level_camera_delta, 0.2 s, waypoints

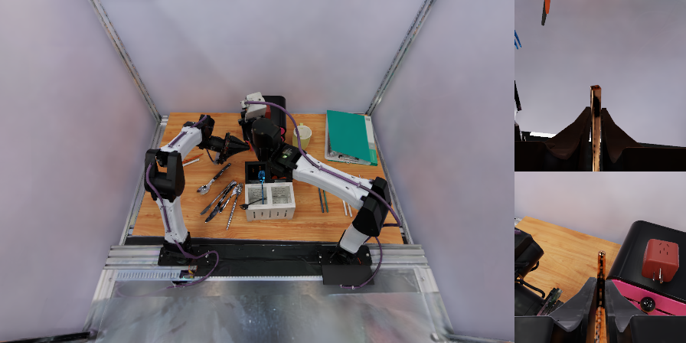R -47 564 550, -34 3 94, 94 -3 34, 5. L -59 728 549, 93 34 -11, 12 -1 99, 7. Camera 943, -2 86 52, 100 2 0

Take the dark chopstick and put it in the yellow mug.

R500500500500500500495 L500500500500500500493
